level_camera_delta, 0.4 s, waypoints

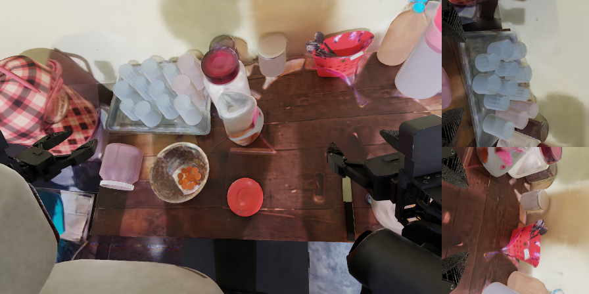R 159 535 207, -14 61 78, 98 1 17, 92. L -516 519 277, 29 57 77, 94 0 -35, 92. Camera 716, -23 91 36, 97 24 0

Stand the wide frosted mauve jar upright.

L499504487504496492481
